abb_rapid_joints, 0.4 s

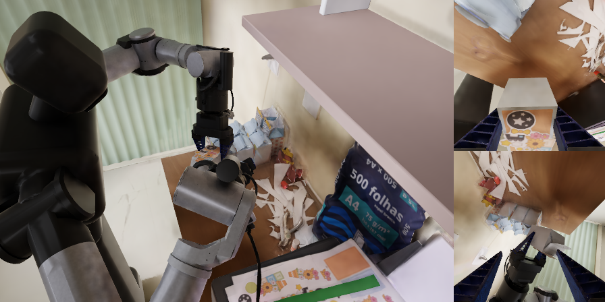R joints -30 -72 -8 -123 -106 74 40, 362 -144 236, 34 64 -69, -91 5 -40, 86. L joints -94 48 -61 -86 110 85 -16, 368 -4 155, -10 -33 -94, 69 -70 17, 62. Camera 189 -627 816, 24 68 -69, 94 -34 0
T_ROB_R: MoveAbsJ [-30.5,-71.9,-8.0,-123.4,-105.8,74.3,40.3], vmax, fine, tool0;
T_ROB_R: g_MoveTo 86.1;
T_ROB_L: MoveAbsJ [-94.1,47.9,-60.7,-86.5,109.5,84.7,-15.9], vmax, fine, tool0;
T_ROB_L: g_MoveTo 62.2;

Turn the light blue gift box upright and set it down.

T_ROB_R: MoveAbsJ [-26.6,-70.7,-10.4,-124.9,-107.3,71.9,46.9], vmax, fine, tool0;
T_ROB_R: g_MoveTo 85.9;
T_ROB_L: MoveAbsJ [-94.0,47.9,-59.9,-83.4,112.2,84.6,-20.7], vmax, fine, tool0;
T_ROB_L: g_MoveTo 60.4;
